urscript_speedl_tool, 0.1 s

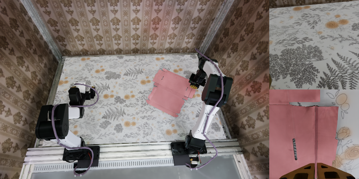R 422 885 561, -1 100 -1, 87 0 -49, 0. L -321 850 525, -6 41 91, 100 6 3, 93. Camera 935, 1 86 52, 100 -1 0

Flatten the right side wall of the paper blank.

speedl(in_tool([0.000, 0.000, 0.054, 0.00, 0.00, 0.00]), a=5) # right
rq_move(255) # right
speedl(in_tool([0.000, 0.000, 0.000, 0.00, 0.00, 0.00]), a=5) # left
rq_move(0) # left
